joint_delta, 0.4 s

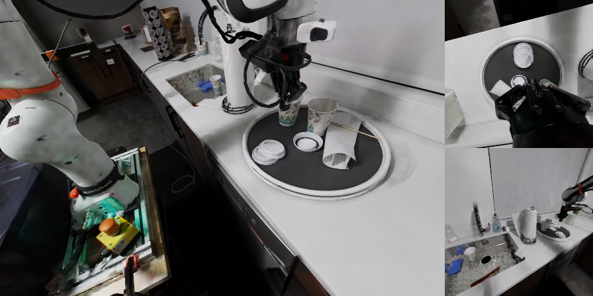R joints 4 9 -19 -113 5 124 -11, 578 -148 188, 2 1 -100, 12 99 1, 12. Camera 266 -511 477, 20 71 -68, 90 -41 -15

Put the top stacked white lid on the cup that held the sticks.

R504578497529487454532558
